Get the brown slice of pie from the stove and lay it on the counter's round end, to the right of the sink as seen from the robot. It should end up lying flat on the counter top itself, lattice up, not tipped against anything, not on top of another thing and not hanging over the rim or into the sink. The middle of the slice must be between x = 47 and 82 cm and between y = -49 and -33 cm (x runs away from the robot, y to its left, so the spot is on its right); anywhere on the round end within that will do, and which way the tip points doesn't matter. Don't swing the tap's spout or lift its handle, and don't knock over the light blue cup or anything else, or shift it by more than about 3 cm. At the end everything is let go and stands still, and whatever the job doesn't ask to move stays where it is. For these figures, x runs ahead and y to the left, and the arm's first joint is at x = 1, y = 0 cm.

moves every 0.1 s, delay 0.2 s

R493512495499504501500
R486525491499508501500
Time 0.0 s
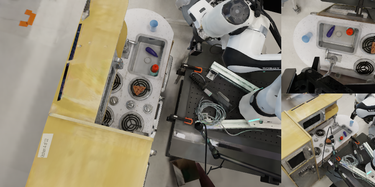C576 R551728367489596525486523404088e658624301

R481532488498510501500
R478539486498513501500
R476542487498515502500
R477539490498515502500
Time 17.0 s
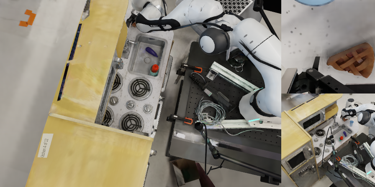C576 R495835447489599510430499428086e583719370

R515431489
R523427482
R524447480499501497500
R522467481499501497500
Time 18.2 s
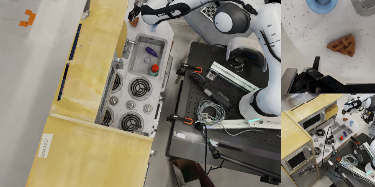C576 R500812443490599508430499429086e588689374

hold
hold
R499502500
R499502500
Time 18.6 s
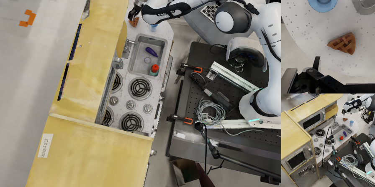C576 R500811443490599510430500428086e588688374

R498501500
R498501500
R498501500
R498501500
R498501501
R498501501
R498501501
R498501501
R498501501
R498501501
R498501501
R498501501
R499502501
R499502500
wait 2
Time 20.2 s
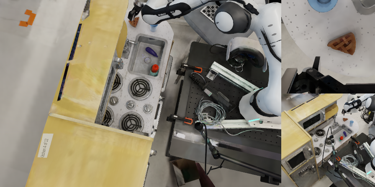C576 R500811443490599509430500429086e588688374

done
